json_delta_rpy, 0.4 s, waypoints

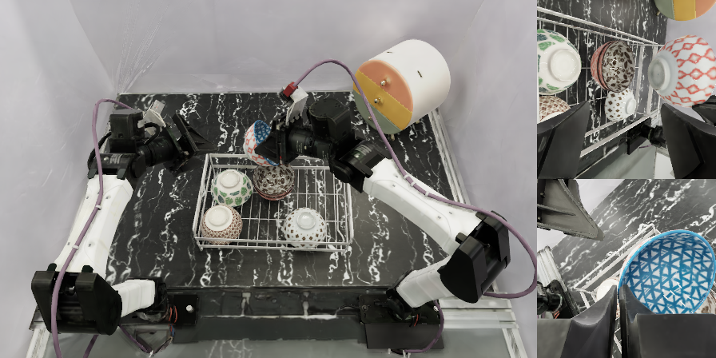R 292 38 307, 46 84 -29, 74 -55 -39, 4. L 306 175 261, 61 -62 -49, 4 -60 80, 71. Camera -194 8 960, 52 2 -85, 0 -100 -2

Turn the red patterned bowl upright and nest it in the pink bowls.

{"right": {"position": {"x": 0.4, "y": 0.1, "z": -47.9}, "rotation": {"roll": -26.6, "pitch": 0.3, "yaw": -1.9}, "grip": 0.00}, "left": {"position": {"x": -24.3, "y": 45.2, "z": -38.4}, "rotation": {"roll": 24.2, "pitch": 4.6, "yaw": 0.3}}}
